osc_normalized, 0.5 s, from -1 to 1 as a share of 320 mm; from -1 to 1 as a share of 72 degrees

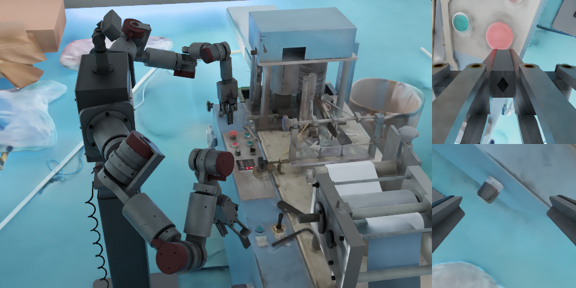R 328 -460 142, 33 3 -94, 59 -78 18, 83. L 434 337 82, 7 1 -100, -95 -30 -7, 0. Camera 115 -1553 1267, 11 82 -56, 99 -14 0

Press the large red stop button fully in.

[0.000, 0.000, 0.000, 0.000, 0.000, 0.000, -1.00, 0.030, -0.038, -0.040, -0.002, 0.001, -0.072, 1.00]
